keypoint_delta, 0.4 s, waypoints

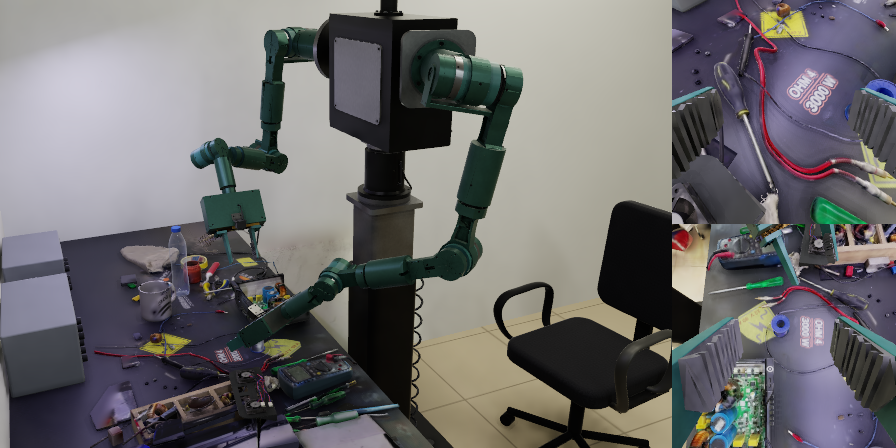R -236 661 1576, 24 82 -51, -91 0 -42, 57. L -217 800 1406, -66 63 42, 53 -1 85, 80. Base. Camera 900, 0 34 94, 100 0 0

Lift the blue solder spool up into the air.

R500500500504500502496500498 L549554574521492515499492532 B500500500
